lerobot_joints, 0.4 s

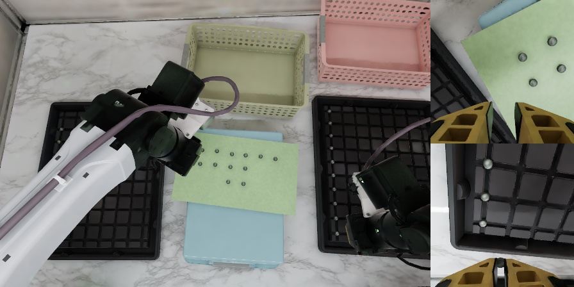R joints 23 69 45 -67 0 17, 156 -241 82, -2 -1 -100, 8 -100 0, 7. L joints -31 102 87 -63 2 2, 316 98 135, 15 -14 -98, -57 -82 3, 18. Camera 145 32 694, 32 0 -95, -3 -100 -1
{"right_j1.pos": 23.4, "right_j2.pos": 68.7, "right_j3.pos": 45.0, "right_j4.pos": -67.4, "right_j5.pos": -0.2, "right_j6.pos": 17.0, "right_grip.pos": 8, "left_j1.pos": -31.4, "left_j2.pos": 102.3, "left_j3.pos": 87.0, "left_j4.pos": -62.9, "left_j5.pos": 1.6, "left_j6.pos": 1.9, "left_grip.pos": 19}

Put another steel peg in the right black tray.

{"right_j1.pos": 20.8, "right_j2.pos": 69.2, "right_j3.pos": 39.3, "right_j4.pos": -60.4, "right_j5.pos": -0.1, "right_j6.pos": 20.7, "right_grip.pos": 3, "left_j1.pos": -35.7, "left_j2.pos": 104.1, "left_j3.pos": 86.6, "left_j4.pos": -60.9, "left_j5.pos": -0.7, "left_j6.pos": -0.5, "left_grip.pos": 19}
